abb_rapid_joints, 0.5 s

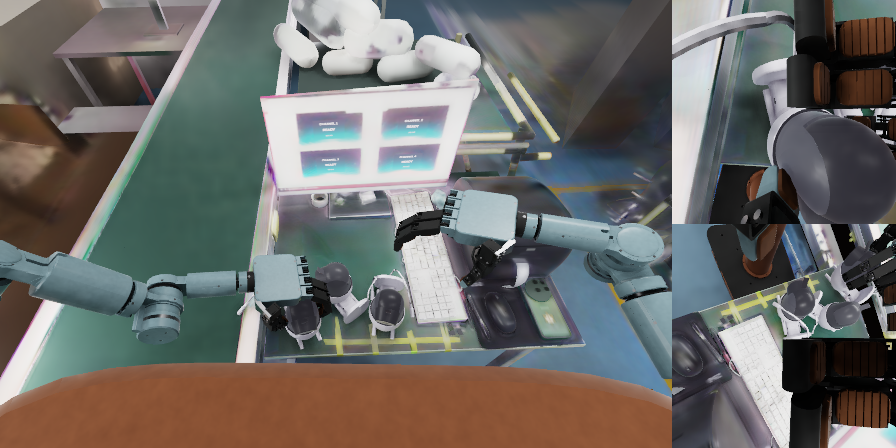R joints 125 -84 78 65 -94 63 -75, 392 -197 270, -17 -2 -99, -72 -69 14, 123, tips -78 -50 122, -114 -187 106, -91 -203 100, -14 -81 60, 5 -91 52. L joints -136 -71 -142 -65 -60 -43 5, 346 98 112, -15 14 -98, 56 -80 -20, 66, tips -68 72 108, -89 155 115, -64 163 113, -12 83 61, 8 92 53. Torso joints 219. Base. Camera 62 3 803, 62 2 -79, 1 -100 -1
T_ROB_R: MoveAbsJ [124.8,-83.7,78.3,64.9,-93.6,62.7,-75.2], vmax, fine, tool0;
T_ROB_R: g_MoveTo 123.2;
T_ROB_R: Set_thumb [-77.9,-49.8,121.7];
T_ROB_R: Set_index [-114.1,-186.8,106.3];
T_ROB_R: Set_middle [-91.4,-202.7,99.7];
T_ROB_R: Set_ring [-14.0,-80.7,60.0];
T_ROB_R: Set_little [5.5,-91.2,51.5];
T_ROB_L: MoveAbsJ [-136.4,-71.0,-142.5,-65.4,-60.3,-42.6,4.5], vmax, fine, tool0;
T_ROB_L: g_MoveTo 66.2;
T_ROB_L: Set_thumb [-68.5,71.6,108.2];
T_ROB_L: Set_index [-89.2,154.5,115.3];
T_ROB_L: Set_middle [-63.9,162.9,113.3];
T_ROB_L: Set_ring [-12.1,82.6,61.4];
T_ROB_L: Set_little [8.3,91.5,52.6];
Set_torso [219.2];
Set_base [0.0,0.0,0.0];

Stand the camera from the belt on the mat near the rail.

T_ROB_R: g_MoveTo 123.1;
T_ROB_R: Set_thumb [-77.4,-50.5,121.5];
T_ROB_R: Set_index [-114.0,-186.6,106.4];
T_ROB_R: Set_middle [-91.4,-202.6,99.7];
T_ROB_R: Set_ring [-14.0,-80.6,59.9];
T_ROB_R: Set_little [5.5,-91.3,51.9];
T_ROB_L: MoveAbsJ [-135.5,-71.6,-142.4,-63.5,-59.6,-43.4,3.7], vmax, fine, tool0;
T_ROB_L: g_MoveTo 20.4;
T_ROB_L: Set_thumb [-68.9,71.2,108.6];
T_ROB_L: Set_index [-88.8,153.8,115.4];
T_ROB_L: Set_middle [-63.6,162.0,113.3];
T_ROB_L: Set_ring [-12.1,82.4,61.0];
T_ROB_L: Set_little [8.3,91.3,51.9];
